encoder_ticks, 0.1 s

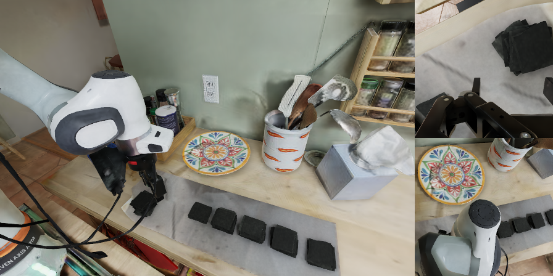R joints 0 -20 -40 -168 -25 151 4, 277 -180 67, 0 0 -100, 37 93 0, 76. Camera 34 -536 524, 68 44 -58, 49 -87 -7
2053,1818,1592,137,1765,3768,2092,76

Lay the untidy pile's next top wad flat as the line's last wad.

2070,1777,1599,70,1696,3785,1982,76
